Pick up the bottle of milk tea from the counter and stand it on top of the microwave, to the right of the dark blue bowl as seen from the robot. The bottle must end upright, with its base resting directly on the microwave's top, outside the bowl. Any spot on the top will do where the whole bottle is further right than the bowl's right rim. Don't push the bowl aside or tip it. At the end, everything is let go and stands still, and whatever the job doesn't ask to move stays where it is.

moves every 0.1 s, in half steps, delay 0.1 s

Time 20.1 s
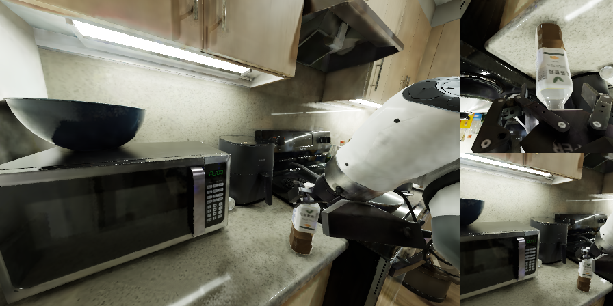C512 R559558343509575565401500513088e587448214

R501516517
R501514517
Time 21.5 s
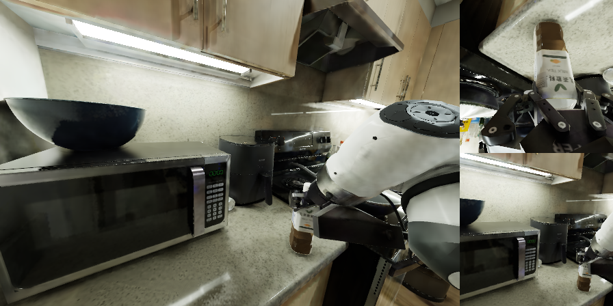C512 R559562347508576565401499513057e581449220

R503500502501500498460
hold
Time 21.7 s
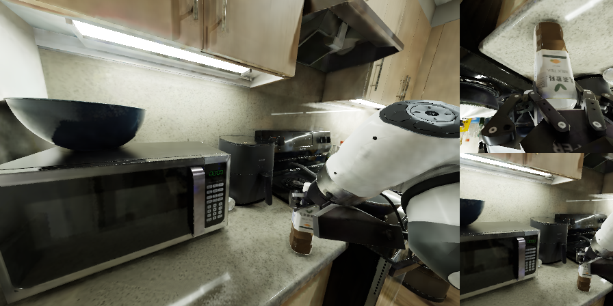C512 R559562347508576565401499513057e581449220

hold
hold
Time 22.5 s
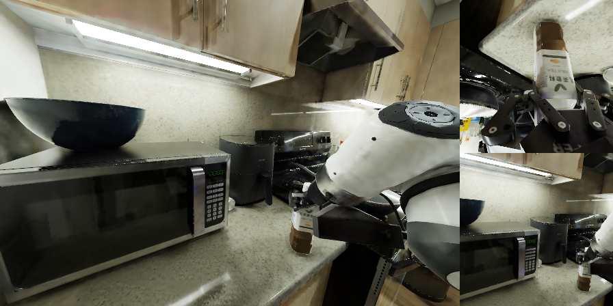C512 R559562347509575565401500513057e581449220

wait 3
R501476498
R501454498
R492410497500496500490
R482378495498490499490
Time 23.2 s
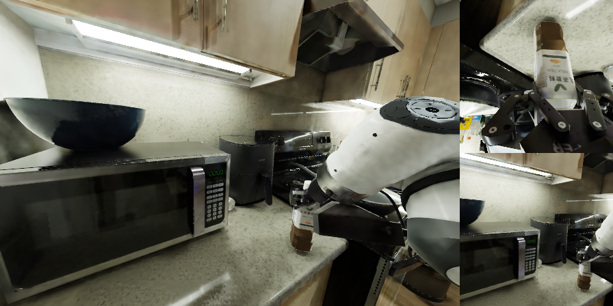C512 R560559348509575566401500514057e583449219

R463360490496482499490
R447356489496476499490
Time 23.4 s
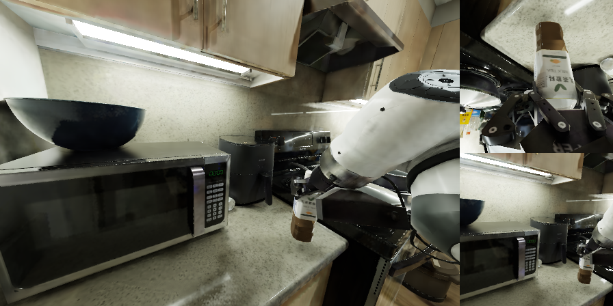C512 R559550348508574567401500512057e589446215

R438358488496472499490
R437362489494472498490
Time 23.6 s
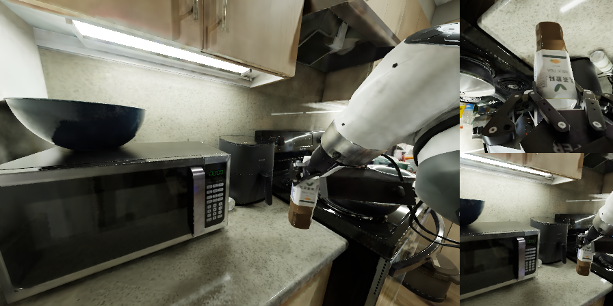C512 R555540348503574568400499506057e597444211

R438364488494472498490
R438364488492470497490
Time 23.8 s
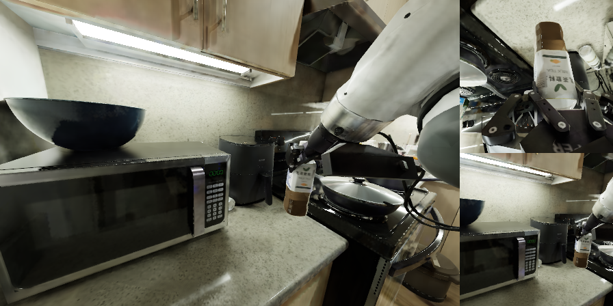C512 R550529347499573568400499499057e603443209

R437366489491470499490
R436366488491468499490
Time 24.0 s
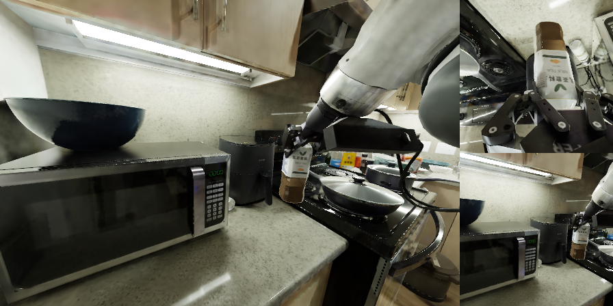C512 R544516347493573568400500490057e610442208

R429372491491468499490
R421378496489468498490
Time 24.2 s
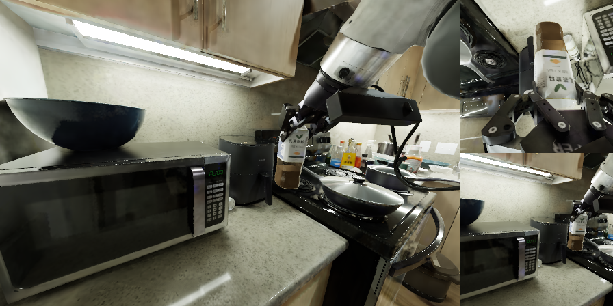C512 R541508347490572568401500485057e613442208

R407392503489468498490
R393406513487468498490
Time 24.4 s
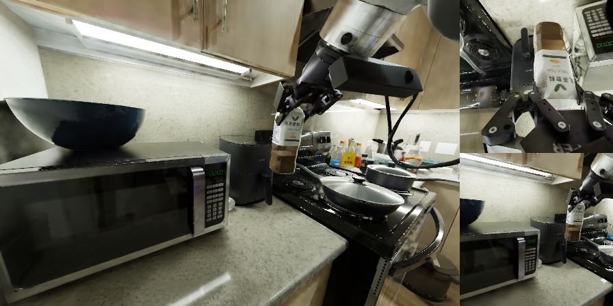C512 R535497346485572568402501478057e615441209

R389434522487468498490
R391458530485470497490
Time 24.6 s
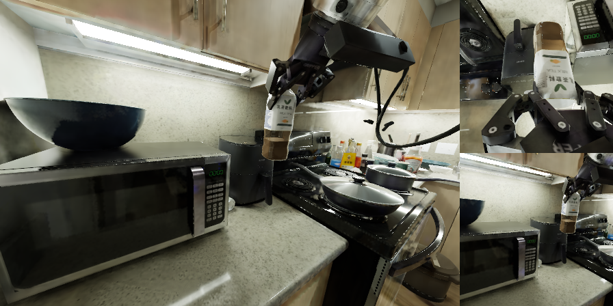C512 R526487346480571567405501470057e616440213

R393474534485472497490
R393490537487474498490
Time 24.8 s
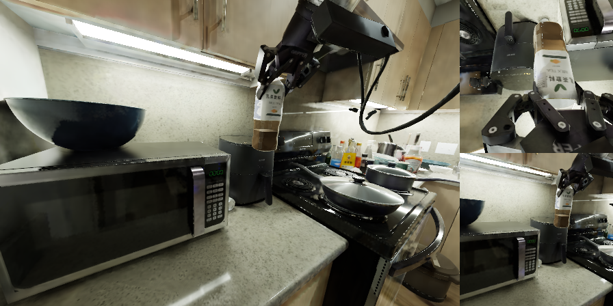C512 R521484347477572566406501466057e615438217

R391496538488476497490
R391502538491476496490
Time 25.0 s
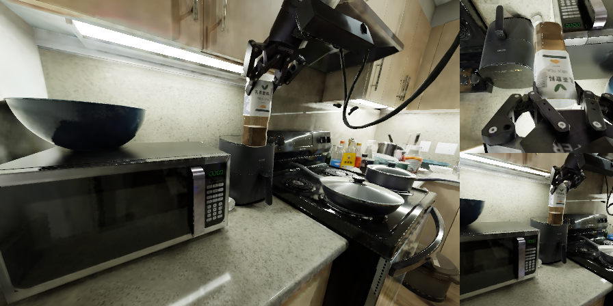C512 R514482349473572564408500461057e614437223

R420504533491482496490
R422506537491482496490
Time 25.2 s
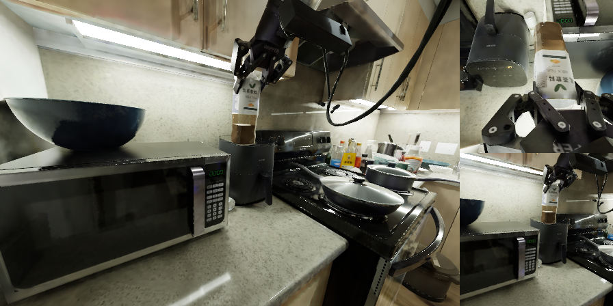C512 R507482351470573562410500456057e612436229

R420508540492482494490
R409508543493480496490
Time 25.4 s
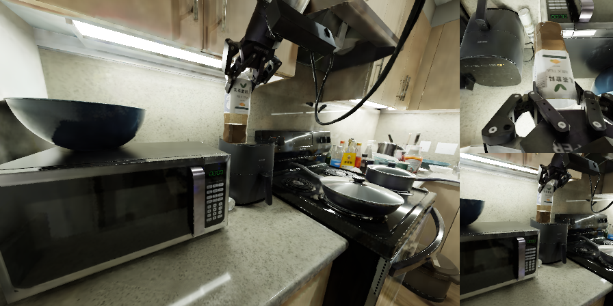C512 R501481353467573560412500452057e610435236

R428510536493484496490
R426512539492488497490
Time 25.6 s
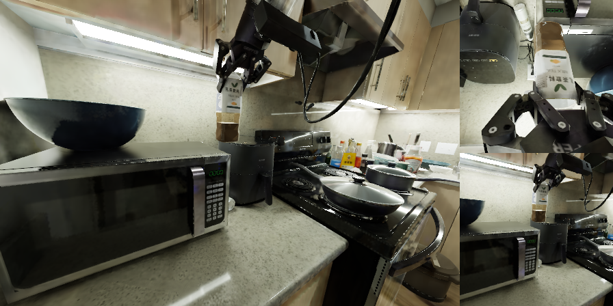C512 R496481354465573559414500449057e609435240

R422512542492492497490
R413512540492494497490
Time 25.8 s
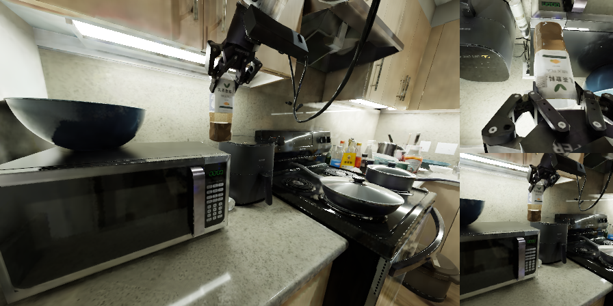C512 R491481356464573558416501446057e608436246

R426514535491496499490
R432520534489498498490
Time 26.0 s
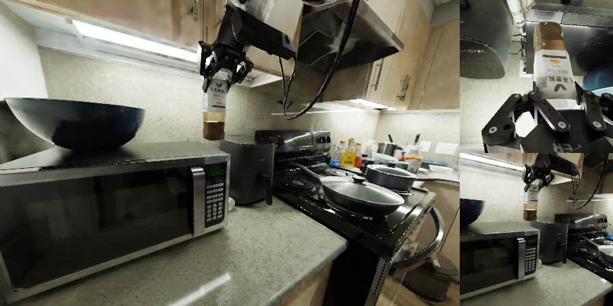C512 R486481358463573558416502445057e606437251

R438524531489500498490
R442524526491500499490
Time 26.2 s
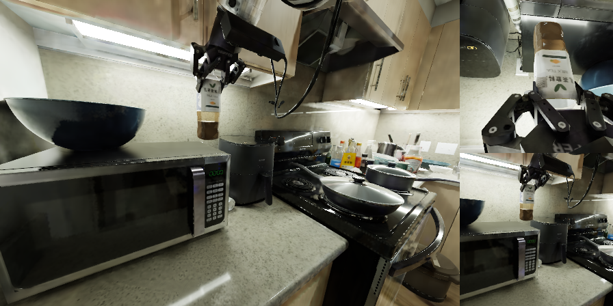C512 R481481360463573557417501445057e604438258

R446526524491500499490
R458526520492500497490
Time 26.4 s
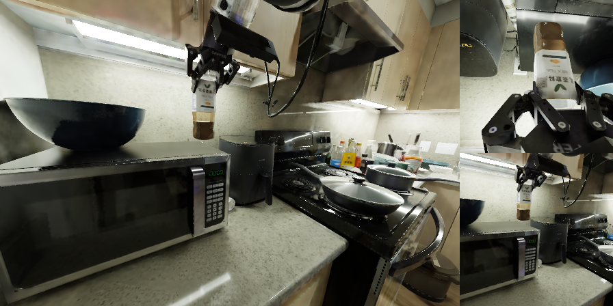C512 R478481361462573557417501444057e603439261

R467530517492502497490
R477534513493502496490
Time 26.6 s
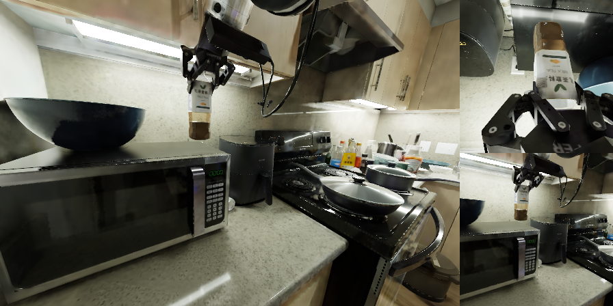C512 R475482362462573557417500444057e602440264

R481538511493502496490
R486540510493502496490
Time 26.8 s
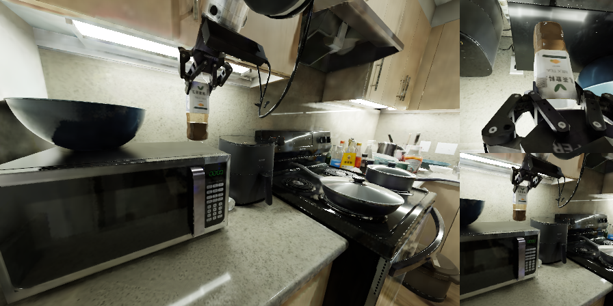C512 R474482363462573557417500444057e601441266

R486540510493502496490
R489538509493502496490
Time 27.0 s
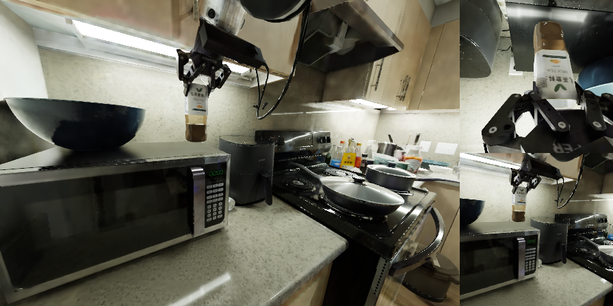C512 R473484363462573556417500444057e601442267

R492532509493502496490
R494528508495502497490
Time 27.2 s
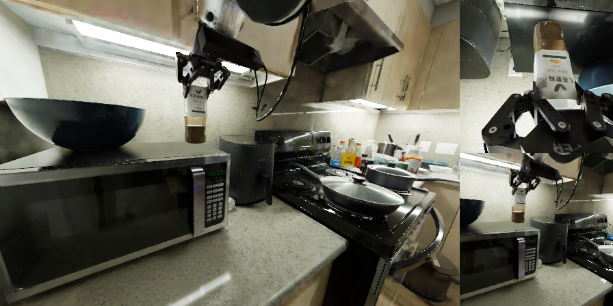C512 R472485363462574556417499444057e600442268

R494524508496502495490
R497524508496502495490
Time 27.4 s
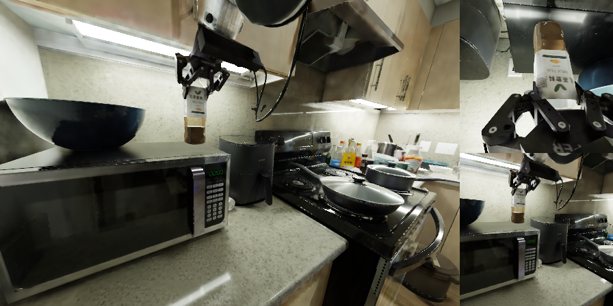C512 R472485363462574556417499444057e600442268

R496524507496500495490
R497522508495500497490
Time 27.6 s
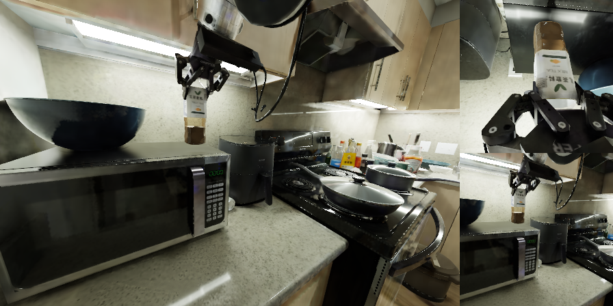C512 R472486363462574556417499445056e600442269

R498516506
R499508504
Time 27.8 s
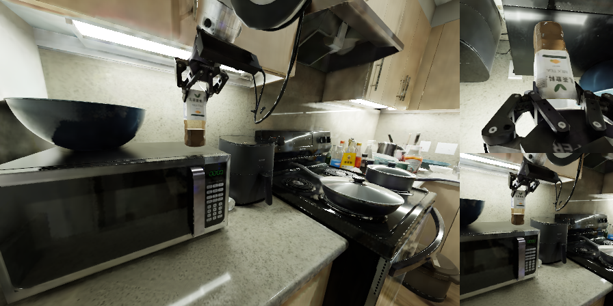C512 R472488364463575555417499445056e599443270

hold
R499496497
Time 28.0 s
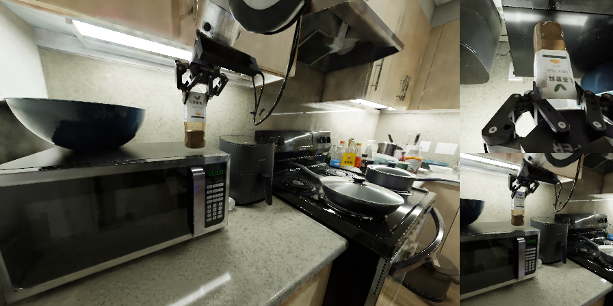C512 R472489364463576554416499445056e599443270

R502496497
R502496497
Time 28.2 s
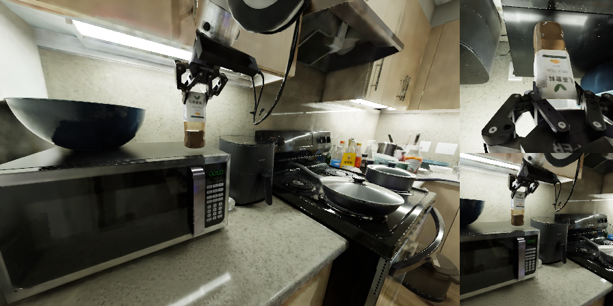C512 R471488364463576554416499445056e599443270

R504500498
R504500498
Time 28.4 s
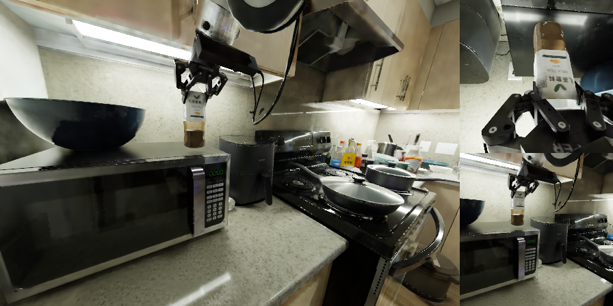C512 R471488364463576554417499445056e599443270

R504500498
R504500498
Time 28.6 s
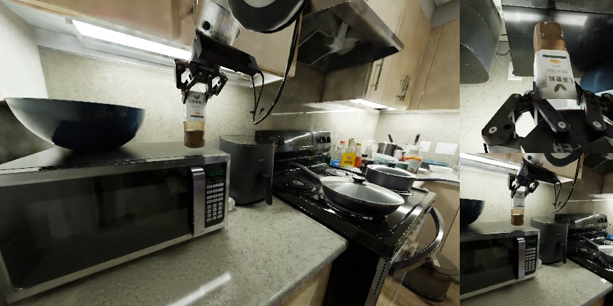C512 R471488364463576554417499445056e599443270

R504500498
R504500498
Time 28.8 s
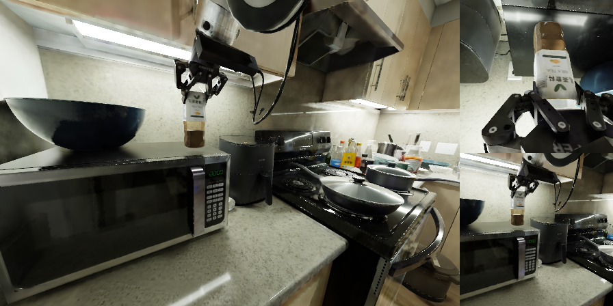C512 R471488364463576554417499444056e599443270

R504500498
R504500498
R504500498
R504500498
R504500498
R504502498
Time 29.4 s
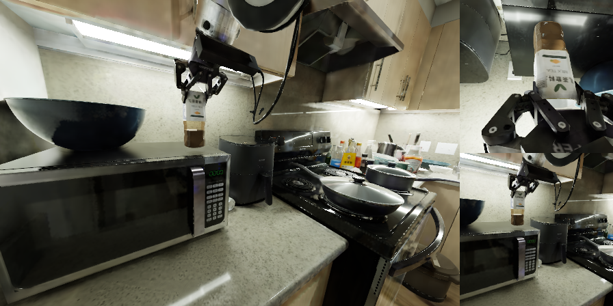C512 R471488364463576554417499444056e599443270

R503502499
R503504499
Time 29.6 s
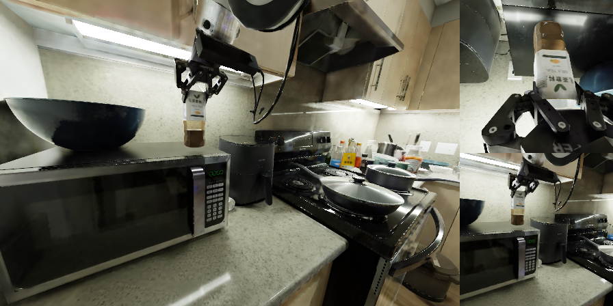C512 R471488364463576554417499444056e599443270

hold
hold
hold
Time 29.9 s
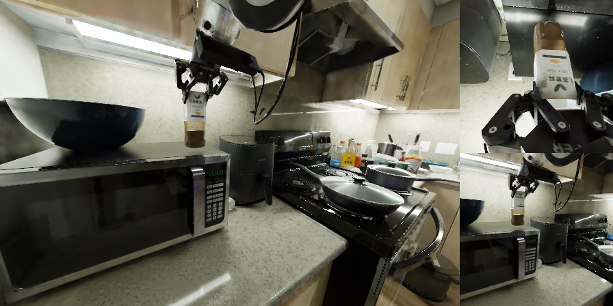C512 R472488364463576554417499445056e599443270

hold
hold
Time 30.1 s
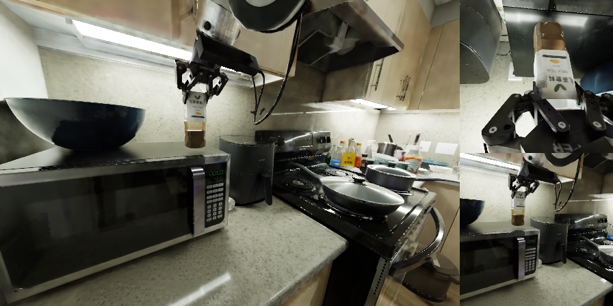C512 R472488364464576554417500445056e599443270

R500504500
R500510500
R498516499
R497518501
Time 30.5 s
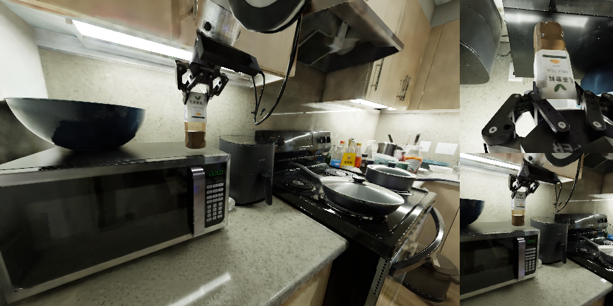C512 R472490364464576554417500445056e599443270

R496514502
R495512504
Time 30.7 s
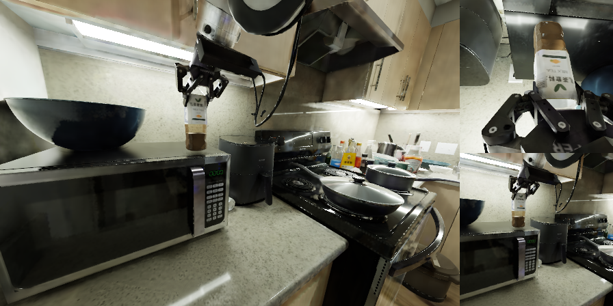C512 R472491364465577554417500444056e599443270

R493514503
R491516503
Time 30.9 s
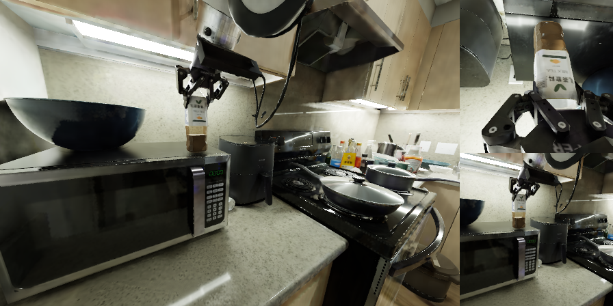C512 R473492364465577553417501445056e599443270

R491518503
R491520503
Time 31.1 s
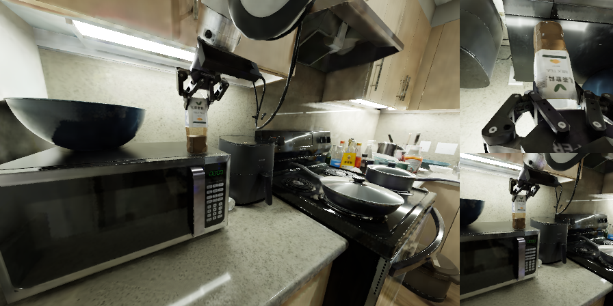C512 R473493364465577553417500444056e599443270

R492526502
R492526502
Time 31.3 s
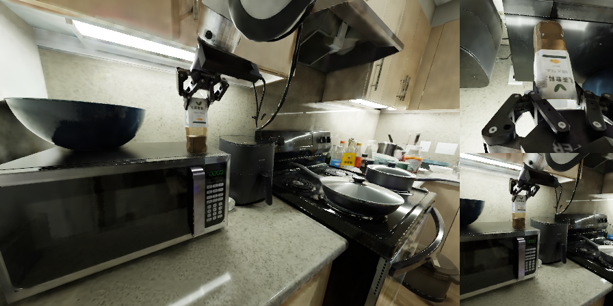C512 R473493364464577553417500444056e599443270

R492530502
R492536502
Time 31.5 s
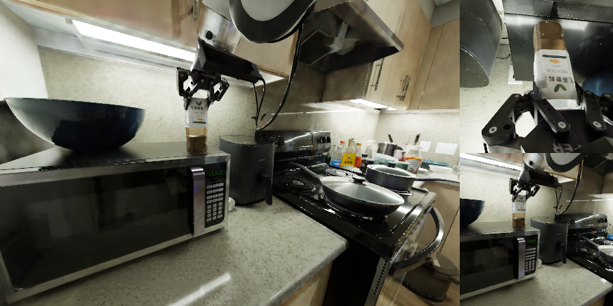C512 R473493364464576554417500444056e599443270

R492536502
R500500500500500500490
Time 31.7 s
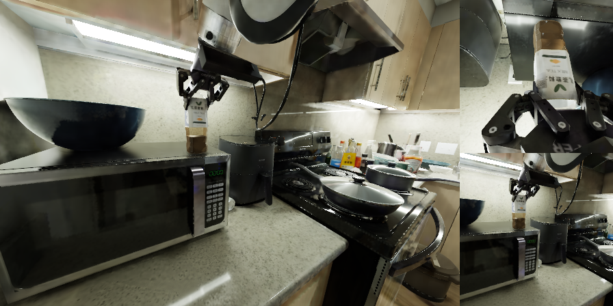C512 R473493364463576554417500444056e599443270

hold
hold
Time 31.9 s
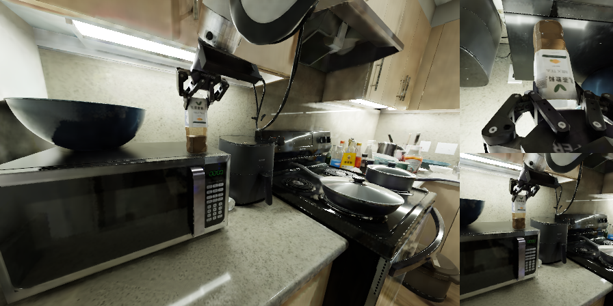C512 R473492364463576554417500444056e599443270

hold
R500500500500500500532
R498500499500500500532
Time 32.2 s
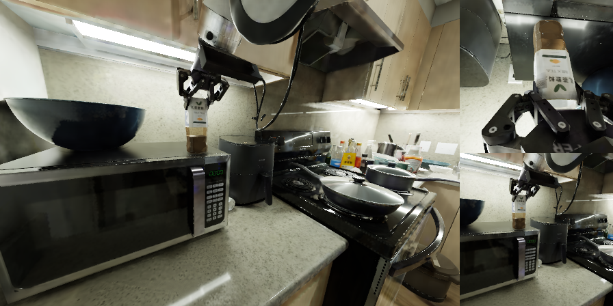C512 R473492364463576554417500444056e599443270

R498500499500500500532
R498502499500500500524
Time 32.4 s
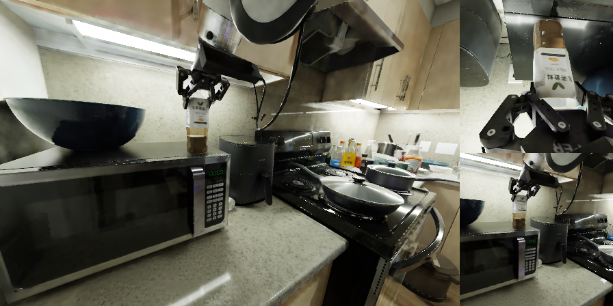C512 R473492364463576554417500444073e599443269

R498506499500500500515
R500506500498500499505
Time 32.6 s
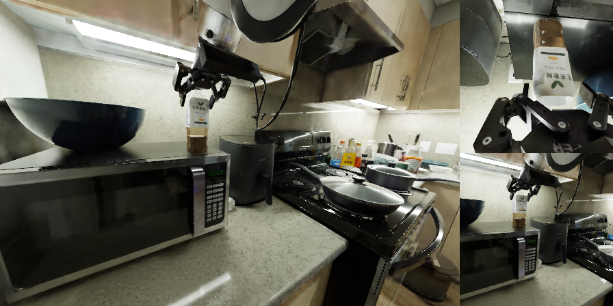C512 R473492364463575554417500444085e599443269

R500506500
R497506501
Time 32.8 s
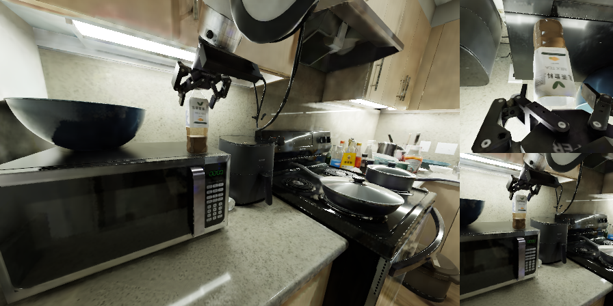C512 R473492364464576554417500444088e599443269

R497504501
R497504501
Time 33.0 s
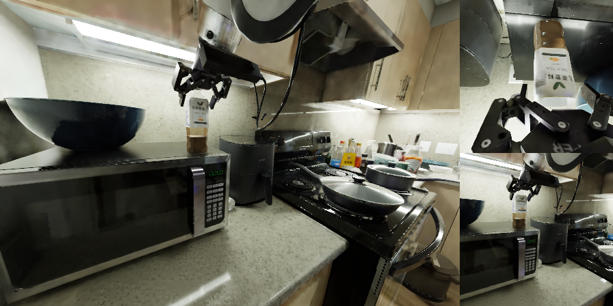C512 R473492364464576554417500444088e599443269

R497502501
R497502501
R496502499
R507478486
R518456469
R534422446
